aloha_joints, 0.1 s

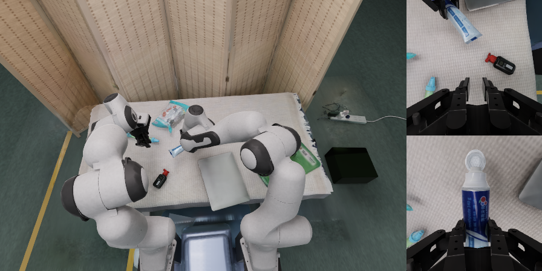R joints -3 27 37 -120 -12 149 46, 498 107 107, 1 21 -98, -79 -60 -13, 27. L joints 0 -4 12 -133 -14 118 67, 451 301 217, -12 -27 -96, -99 5 11, 21. Camera -146 1 1254, 52 1 -85, -2 -100 -2
[0.008, -0.066, 0.212, -2.320, -0.252, 2.061, 1.173, 0.25, -0.051, 0.474, 0.640, -2.096, -0.201, 2.593, 0.811, 0.32]

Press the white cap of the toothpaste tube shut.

[0.004, 0.331, 0.175, -1.942, -0.463, 1.873, 1.338, 0.00, -0.295, 0.375, 0.869, -2.220, -0.077, 2.584, 0.357, 0.00]
